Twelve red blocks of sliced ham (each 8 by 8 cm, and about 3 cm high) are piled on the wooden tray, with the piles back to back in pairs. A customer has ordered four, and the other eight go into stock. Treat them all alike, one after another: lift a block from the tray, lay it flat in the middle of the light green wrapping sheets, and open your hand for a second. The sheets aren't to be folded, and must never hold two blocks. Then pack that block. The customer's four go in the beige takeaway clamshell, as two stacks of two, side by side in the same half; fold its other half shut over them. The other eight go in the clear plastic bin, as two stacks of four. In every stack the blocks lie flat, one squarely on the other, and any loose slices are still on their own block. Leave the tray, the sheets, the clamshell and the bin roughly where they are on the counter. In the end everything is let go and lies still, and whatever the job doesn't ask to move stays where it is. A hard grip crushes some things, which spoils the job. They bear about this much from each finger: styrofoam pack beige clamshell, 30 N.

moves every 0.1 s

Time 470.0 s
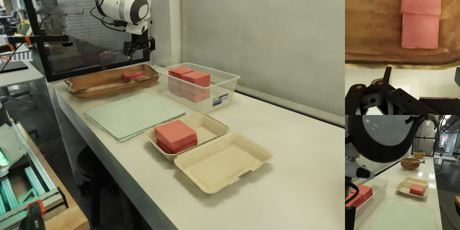C527 R458572528485594531585496553089e439462404

R485514547498502504500
R486518545497501503500
R488529541497500503500
R490538537497500503500
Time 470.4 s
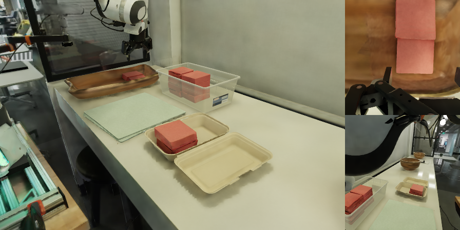C527 R453574542484593532585497553089e438469414

R494545527496500503500
R497547518496501502500
R499544511496501502500
R500532506497501502500
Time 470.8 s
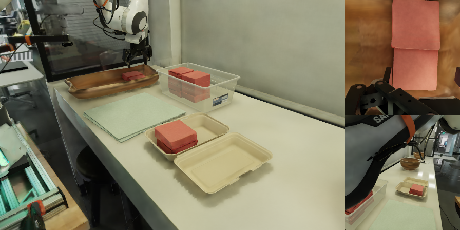C527 R451585547483594531585498553089e438477421

R501526504
R501523502
R500522501
R499522500
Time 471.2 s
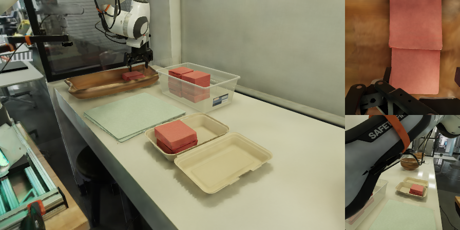C527 R452589548482594530585499552089e439481422

R498521501
R499520501
R499520501
R499520501
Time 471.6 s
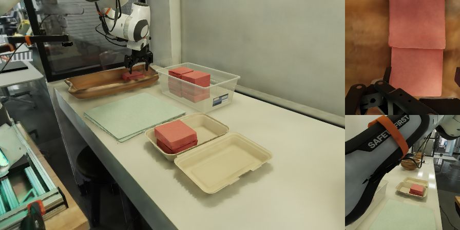C527 R452592548482594530585500552089e439483423

R499518501
R499515501
R499513501
R499511501
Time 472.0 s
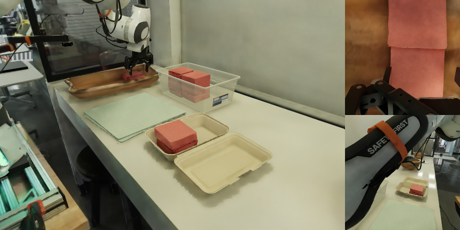C527 R452594548482594530585500552089e440484423

R498511500
R498509500
R499507500
R500503501
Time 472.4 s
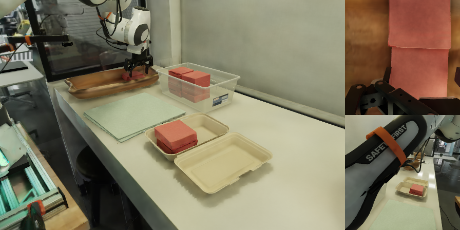C527 R451597548482594529585500552089e439485424

hold
hold
hold
hold
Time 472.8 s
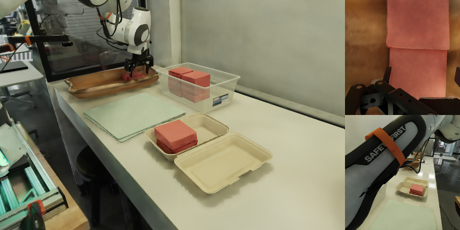C527 R452597548482594529586500552089e439486424

R499499498
R499499498
R499499498
R499499498
R499499498
R499503498
R500506497500502500500
R500510497
R499513498
R499511499
R498511500
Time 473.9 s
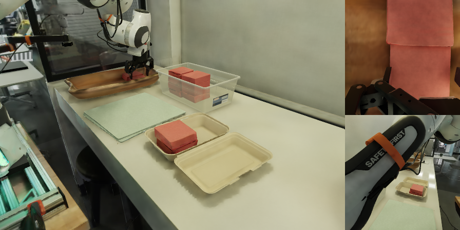C527 R452599547482594529586501551089e439487425

R498511501
R499510501
R498510501
R498509501
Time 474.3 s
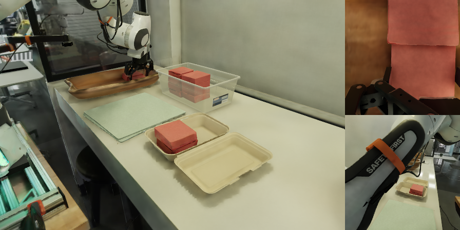C527 R451602547482594528586501551089e439488425

R499507501
R499505501
R500503501
R500503501
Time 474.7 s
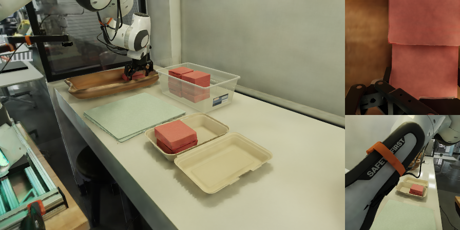C527 R451603547482594529586501551089e440488425

R500502501
R500502501
R500502500
R499502500
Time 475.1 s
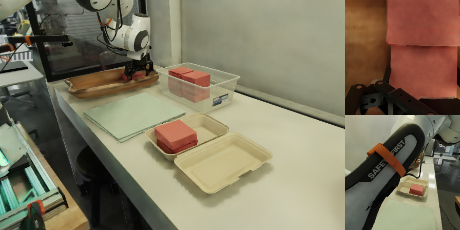C527 R451603547482594530586500551089e440489425

hold
hold
hold
hold
hold
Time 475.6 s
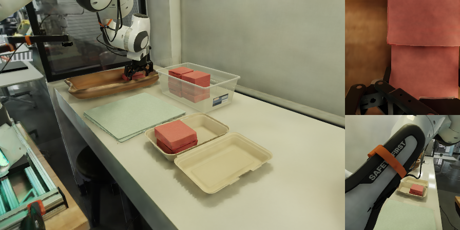C527 R451603547483594530586500550089e440489425

R500500499499500500460
R500500499499500500460
R500500499499500500460
R500500499499500500460
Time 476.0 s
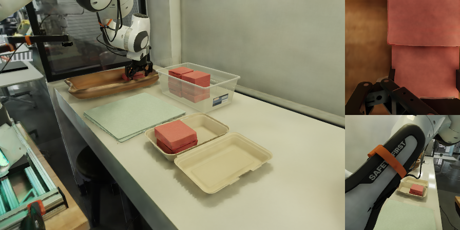C527 R451603547483594530586500550078e440489425

R500500499499500500460
R500500499499500500460
R500489499
R500478499
R501456497
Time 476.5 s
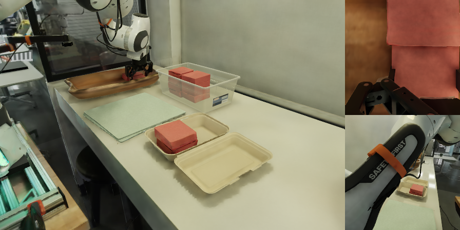C527 R451603548483594530587500550078e440489425

R500436495
R499431484499498500490
R499436473499497501490
R498453458499496502490
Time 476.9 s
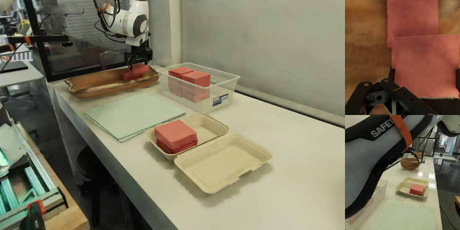C527 R453586547485594530586498551078e439478421

R498469448499496503490
R497483441499495503490
R496490440500494503490
R495492443502494502490
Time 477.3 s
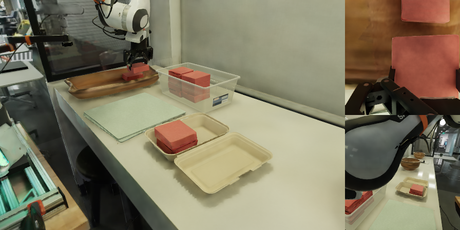C527 R454583532483595527585500553078e441470411

R495493445503494502490
R495492447503493501490
R495492448503493501490
R496491449503494501490
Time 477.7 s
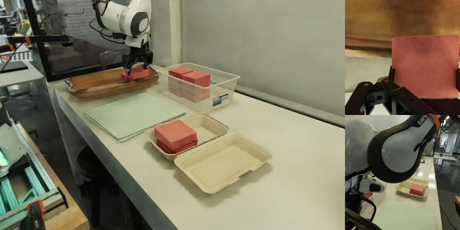C527 R455585516481595525583502556078e443464401

R496491450503494501490
R497491451503494500490
R497491452504494500490
R498491452504494500490
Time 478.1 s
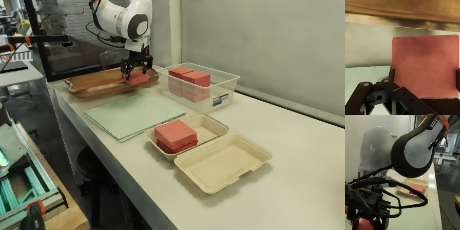C527 R456587501479595524580502560078e443460391

R498491453504494500490
R499491453504494500490
R499491453504494499490
R499491454504494499490
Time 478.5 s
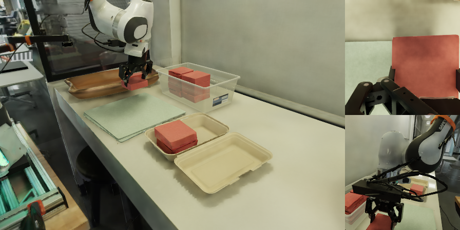C527 R456588486477594524578503563078e443456381

R499492454503494499490
R500493455503494499490
R501493457504494499490
R501497458504494498490
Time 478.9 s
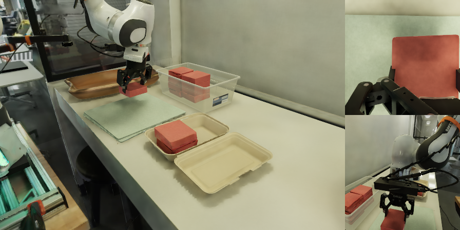C527 R457590471476594523575504566078e441454372

R501501460504495498490
R500499474504496498490
R500504481504496498490
R502508487504496498490
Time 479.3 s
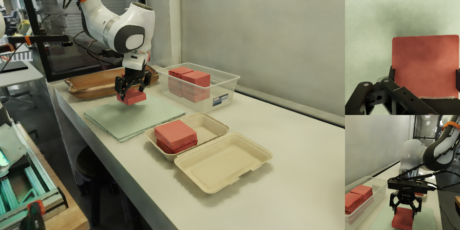C527 R456593461474594523574504567078e440453367

R503511489503496497490
R504507494503496497490
R504507499504496497490
R503507504504496497490
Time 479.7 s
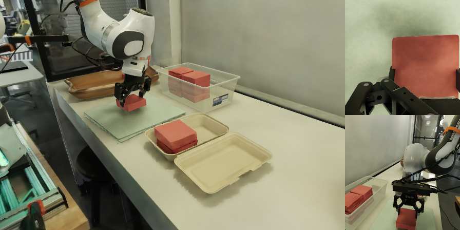C527 R457597456475594522574504567078e441453366

R503509506504496498490
R502509508504497498490
R502507509504497499490
R503506510505497499490
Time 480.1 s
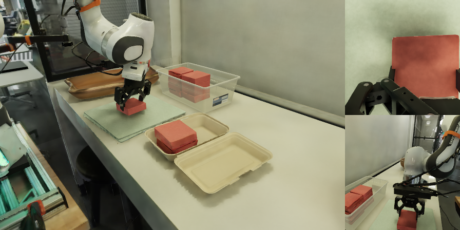C527 R457600455475595522574504568078e442455367

R503506510504497499490
R504507511504497498490
R505504511504497498490
R505501513504497498490
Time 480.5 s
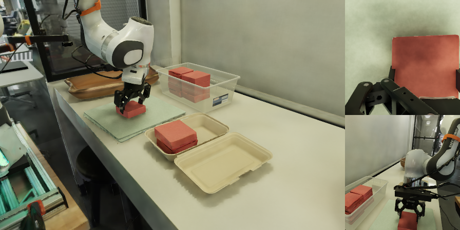C527 R456603454475594522573504568078e443456368

R506499513504498498490
R506497513504498498490
R506497512504498499490
R506497512504498499490
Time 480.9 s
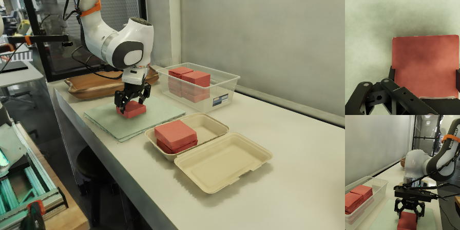C527 R456603455476594522573503568078e443456369

R505497510504498499490
R502498508503498499490
R500498505
R499498503
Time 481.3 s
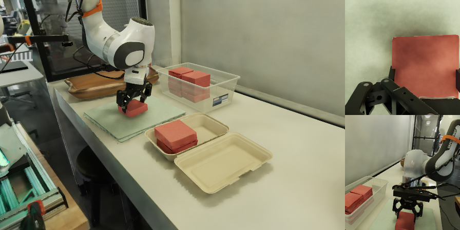C527 R457603457476594525572500569078e444457368

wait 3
R500500498
R500500498
R500500498
R500500498
R500500498
R500500498
R500500498
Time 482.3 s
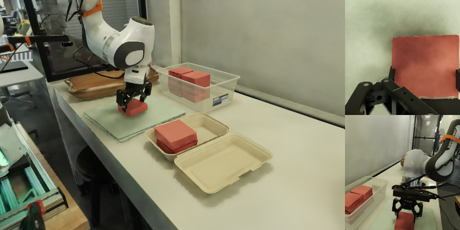C527 R457602458476594525572500570078e444457368

R500500498500500500514
R500499498500500500511
R500499498500500500511
R499499499500500500505
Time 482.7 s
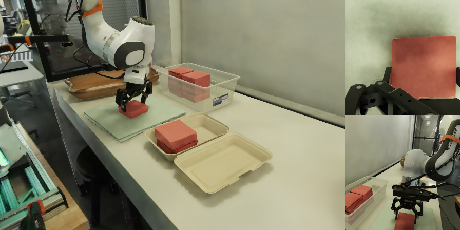C527 R458602458477594525572500569089e444457368

R499500499497500498500
R499501499494500495500
R499502498489500491500
R500502497485500487500
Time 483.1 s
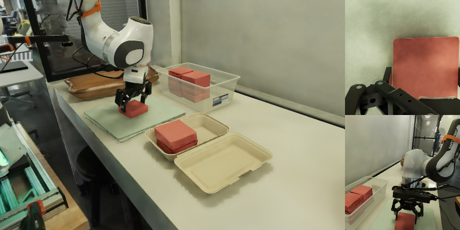C527 R457603458478595523571500570089e444457370

R502501498483501483500
R505498499482501481500
R507495499485502483500
R507494498487502485500
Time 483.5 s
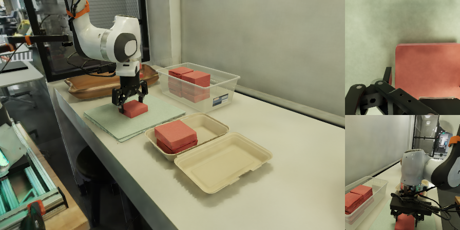C527 R456604458493600506570501571089e436451386

R508495497491502490500
R508497494494502494500
R508499494496502496500
R507500494496502497500
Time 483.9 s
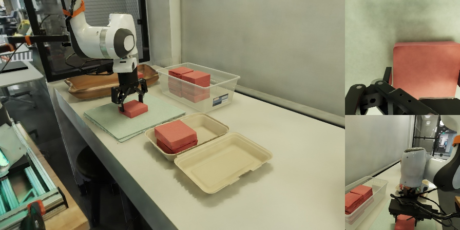C527 R457603458498600503571499571089e432448390

R505500495497502498500
R503499497497502498500
R503499499497501498460
R502499499498501499460
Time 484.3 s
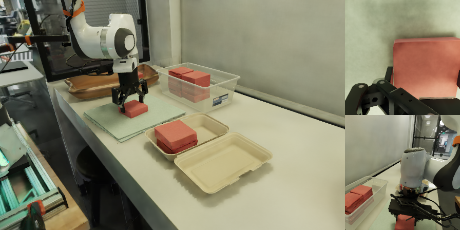C527 R458603457500600501572500570082e431448391

R502500500499500499460
R500501498499500500460
R500501499500500500460
R500501499500500500460
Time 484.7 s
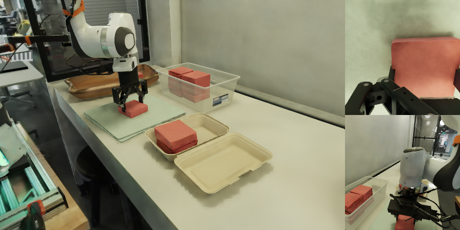C527 R458603457500600500572500570078e430448391

R503491497500499500490
R505481495500497501490
R514473488500492501490
R521467482501487501490
R528470475501482501490
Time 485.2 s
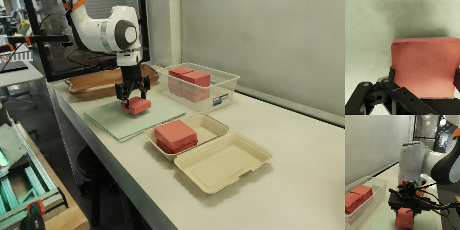C527 R463597454501600499566500575078e429445387

R530475471501478501490
R530482469501476502490
R529486470501474502490
R530488472502474502490
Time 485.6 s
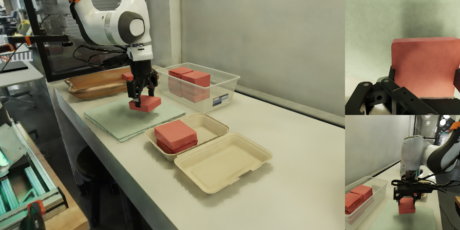C527 R473593444501600498547501588078e427443380

R532488475502474502490
R534488476502474502490
R535488478502473502490
R535488479503473502490
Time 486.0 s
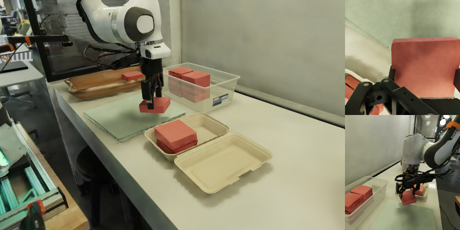C527 R484590435502600497524503597078e428443374

R536489480503473503490
R536491480503473503490
R537492481504473503490
R537493482504473503490
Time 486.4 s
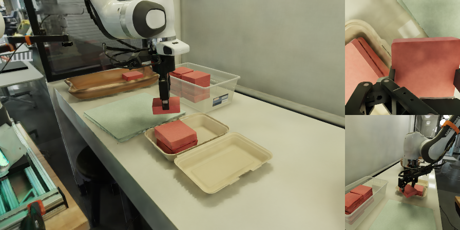C527 R494587425502600496498504600078e429443369

R538493482504473503490
R539493482504473503490
R541492482505473503490
R540493482505474502490
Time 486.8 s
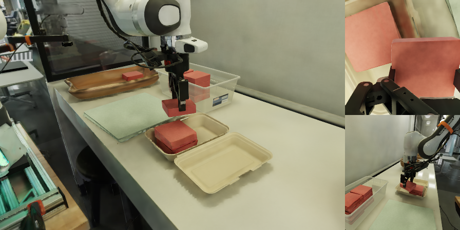C527 R504585417501600496473504596078e431446363

R538494484505476502490
R532496489505480501490
R527498493505484501490
R523499496505487501490
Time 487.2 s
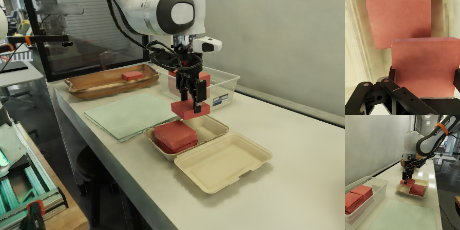C527 R513584411501600496457504590078e434449358

R520499497504489501490
R518499498504491501490
R516499500504492501490
R514501500504494501490
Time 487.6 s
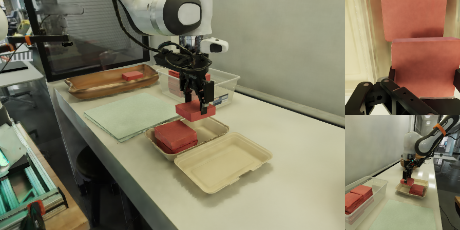C527 R516584409500600496451503587078e436451356

R513503500504495501490
R512504500504495500490
R512505499504495500490
R511504500504496500490
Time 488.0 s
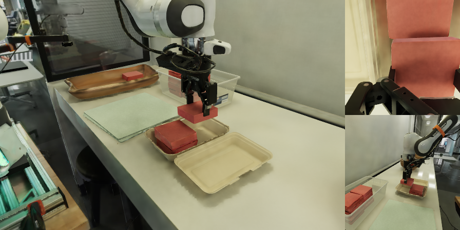C527 R517585408500600496448503586078e437452355

R510502501504497500490
R509500502504497500490
R508499502504497500490
R508499502504497500490
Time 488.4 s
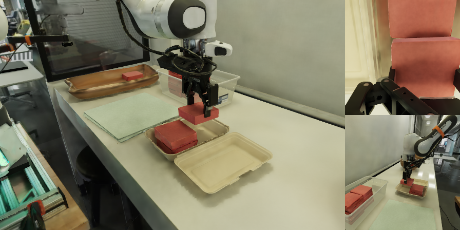C527 R518586408500600497448503585078e438453355

R507499502504498500490
R506499502504498500490
R504499504503499500490
R502499504
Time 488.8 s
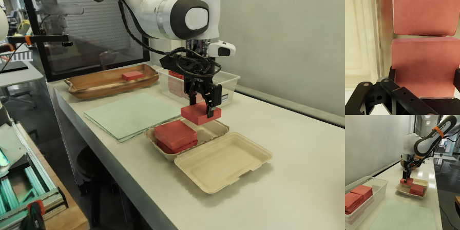C527 R520586407500600499446501584078e439454353

R500499504
R499499503
R499499502
hold
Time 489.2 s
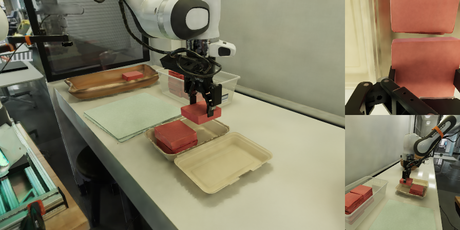C527 R520586409500600500446500584078e439455353

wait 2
R500510500
R501520501
R502529501
R503534501
R505533503
